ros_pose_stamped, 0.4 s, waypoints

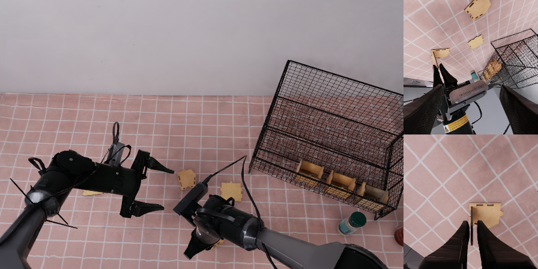R 206 -8 59, 2 3 -100, 75 -66 -1, 12. L 289 92 172, 6 -78 -62, 86 -27 43, 75. Camera 18 8 939, 47 0 -88, 0 -100 1
right_pose: {position: {x: 0.2061, y: -0.0076, z: 0.0586}, orientation: {x: -0.910, y: -0.414, z: -0.014, w: 0.012}}
right_gripper: {position: 0.0116}
left_pose: {position: {x: 0.2890, y: 0.0923, z: 0.1719}, orientation: {x: 0.774, y: 0.459, z: -0.195, w: 0.390}}
left_gripper: {position: 0.0755}

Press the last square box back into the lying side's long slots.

right_pose: {position: {x: 0.2018, y: -0.0365, z: 0.1167}, orientation: {x: -0.919, y: -0.393, z: -0.022, w: 0.018}}
right_gripper: {position: 0.0112}
left_pose: {position: {x: 0.3060, y: 0.0409, z: 0.1275}, orientation: {x: 0.934, y: 0.100, z: -0.081, w: 0.333}}
left_gripper: {position: 0.0760}
